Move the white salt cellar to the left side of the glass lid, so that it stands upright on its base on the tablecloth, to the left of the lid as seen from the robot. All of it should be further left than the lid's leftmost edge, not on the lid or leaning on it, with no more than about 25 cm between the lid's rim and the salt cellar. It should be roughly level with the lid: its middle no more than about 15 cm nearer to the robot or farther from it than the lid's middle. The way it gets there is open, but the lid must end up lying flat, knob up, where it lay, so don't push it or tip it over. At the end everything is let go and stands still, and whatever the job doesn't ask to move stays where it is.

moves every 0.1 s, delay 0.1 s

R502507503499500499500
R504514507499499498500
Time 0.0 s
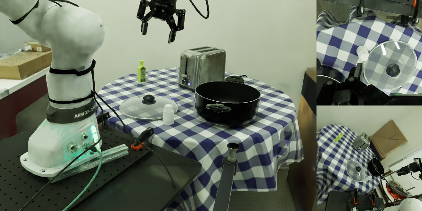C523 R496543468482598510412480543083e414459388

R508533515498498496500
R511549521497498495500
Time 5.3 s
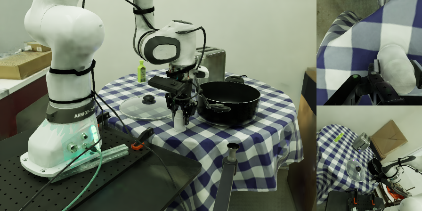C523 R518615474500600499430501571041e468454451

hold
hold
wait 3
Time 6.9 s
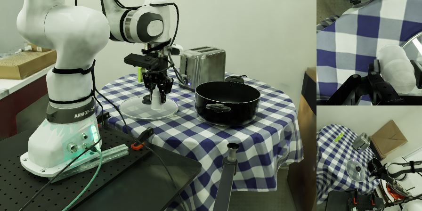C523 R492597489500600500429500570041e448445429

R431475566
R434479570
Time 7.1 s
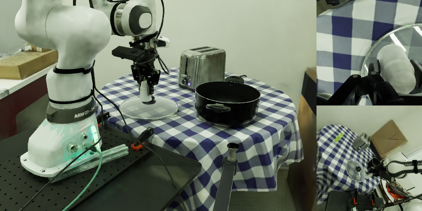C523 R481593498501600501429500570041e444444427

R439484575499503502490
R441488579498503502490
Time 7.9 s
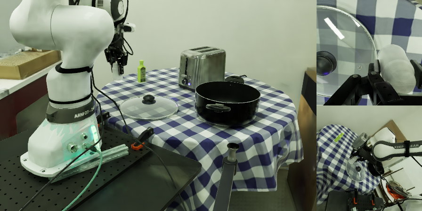C523 R452594542501600502429500570041e443450455

R486571536497502502490
R491564524498503501490
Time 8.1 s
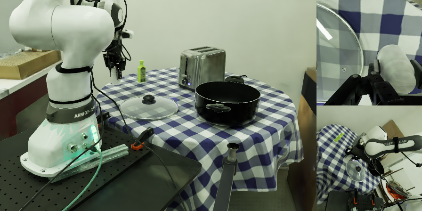C523 R450603546500600501429500570041e444454466

R493547517
R494533513
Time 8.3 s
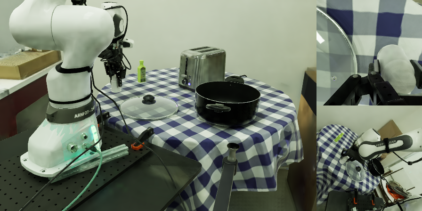C523 R450610547500600500430500571041e445458471

R494522511
R494517510
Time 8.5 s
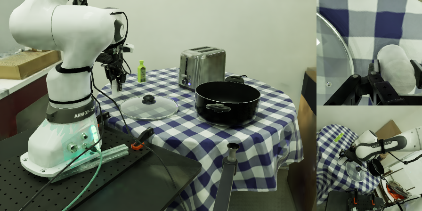C523 R450612548500600500430500571041e445459474

R494514508
R495513507
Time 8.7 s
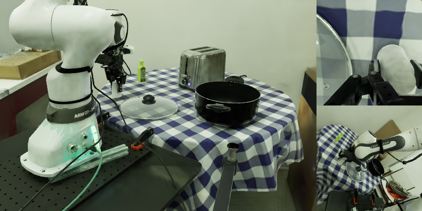C523 R450613548500600500430500571041e445460474

R495512507
R495510507
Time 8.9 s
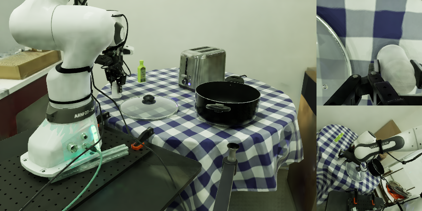C523 R450614548500600500430500571041e445460475

R495509507
R494509507
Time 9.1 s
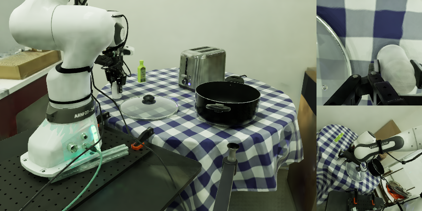C523 R450614548500600500430500571041e445461475

R494509506
R495508505
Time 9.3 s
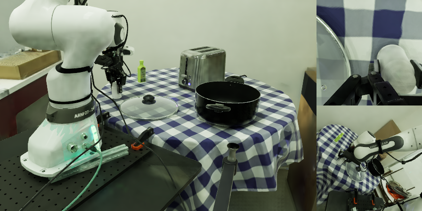C523 R449615549500600500430500572041e445461476

R497506504
R499503502
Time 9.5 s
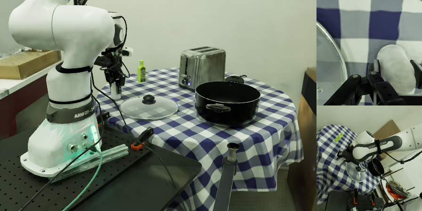C523 R449616550500600500430500572041e444462477

hold
hold
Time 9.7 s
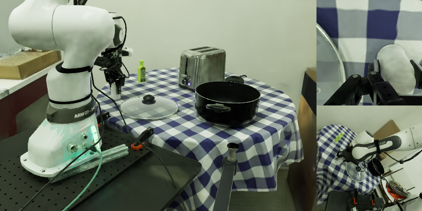C523 R449616550500600500431500572041e444462477

hold
hold
R500501499500500501540
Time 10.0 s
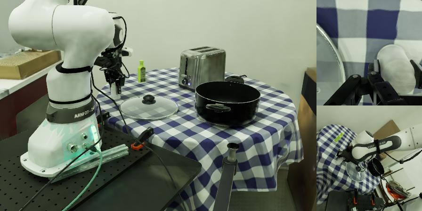C523 R449616550500600500431500572041e444462477

R500501499500500501540
R500500499500500501540
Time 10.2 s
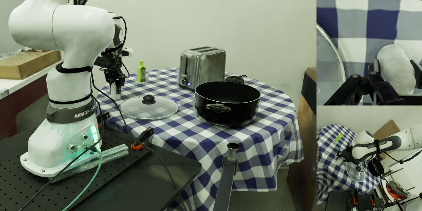C523 R449616550500600500431500572053e444462478

R501499500500500501535
R501496501500500501526
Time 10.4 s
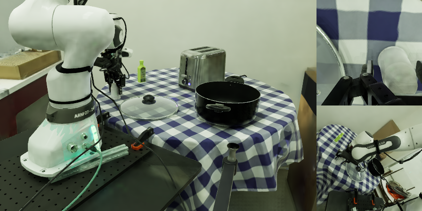C523 R449617549500600499431501572066e444462478

R501495501500500500517
R500488500500499501508
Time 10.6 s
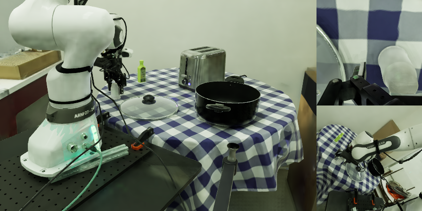C523 R449617550500600500431500572084e444463478

R499482499
R499464499
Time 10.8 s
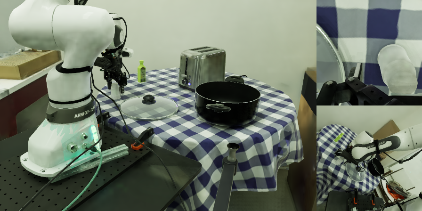C523 R449616551500600500431500572084e444462477

R499447497
R498432495
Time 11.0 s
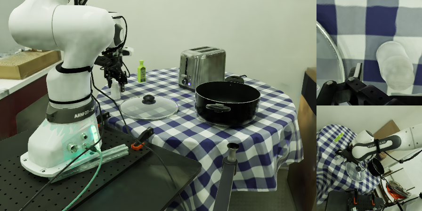C523 R449613552501600501431500572084e444461475

R497423493
R497432490
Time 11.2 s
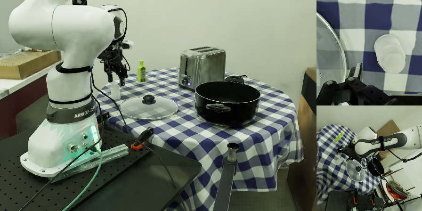C523 R450601553501600501431500573084e443456468

R496445488
R496466486
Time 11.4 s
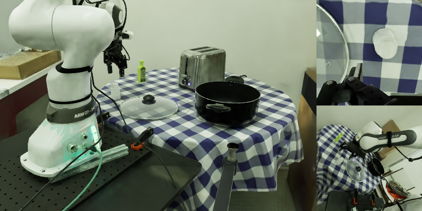C523 R450594554501600501431500573084e443454464

R496482485
R497492485
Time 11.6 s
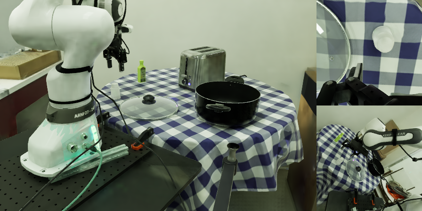C523 R450591553501600501431500572084e443452461

R497495486
R498495489
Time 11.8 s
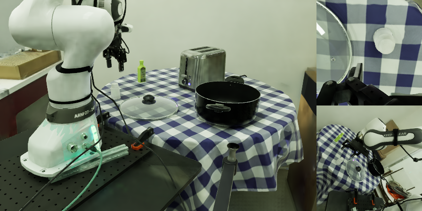C523 R449591551500600500431500572084e443452460

R498494493
R499494497
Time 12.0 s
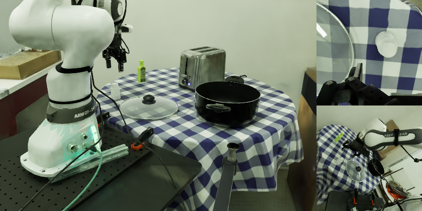C523 R449591550499600499430500572084e443451459

R499496499
hold
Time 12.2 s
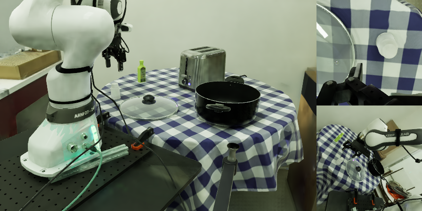C523 R449589550499600500430500571084e442451458

hold
R500502501
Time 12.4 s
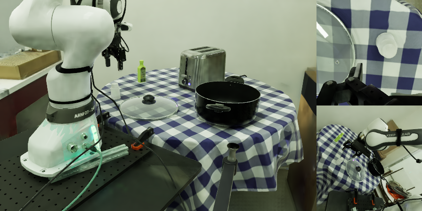C523 R449589549499600500430500571084e442451458

R500502502
R500502502
R500502502
R500502502
R500502502
R500502502
R500502502
R500502502
R500502502
R501501502
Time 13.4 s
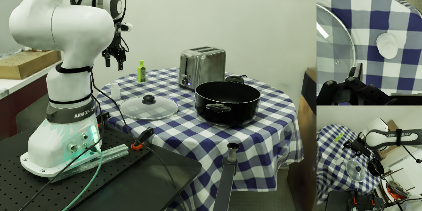C523 R449590549499600499430500571084e442451458

R501501503
R501500503
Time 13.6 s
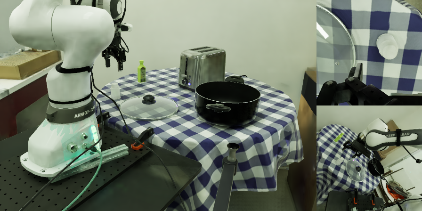C523 R449590549499600499430500571084e442451458

R501500503
R501500502
hold
